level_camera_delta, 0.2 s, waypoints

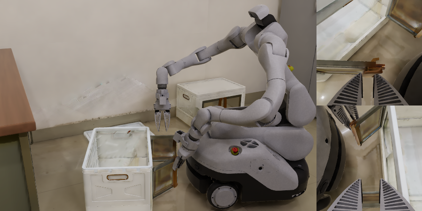R 26 805 1795, 1 95 -32, -100 0 -2, 40. L 101 925 1562, -31 90 31, 69 -1 72, 25. Base. Camera 1133, 0 34 94, 100 0 0

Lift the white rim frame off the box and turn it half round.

R486498477501499499502 L509500487500511500488 B500500500
